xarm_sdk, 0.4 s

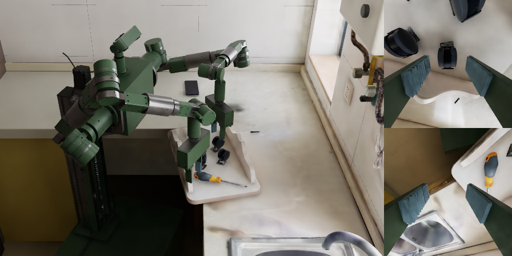R 385 -248 168, 0 0 -100, 21 98 0, 59. L 377 110 104, 0 0 -100, -74 67 0, 56. Camera 775 -1443 1226, -26 78 -56, 95 31 0
right.set_servo_cartesian([385.5, -248.0, 167.7, -179.8, 0.0, 168.0])
right.set_gripper_position(583)
left.set_servo_cartesian([377.3, 110.3, 104.5, 180.0, -0.1, -132.2])
left.set_gripper_position(554)

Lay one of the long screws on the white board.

right.set_servo_cartesian([385.5, -248.3, 167.8, -179.8, 0.0, 168.0])
right.set_gripper_position(581)
left.set_servo_cartesian([378.3, 110.3, 129.1, 180.0, 0.0, -132.4])
left.set_gripper_position(556)
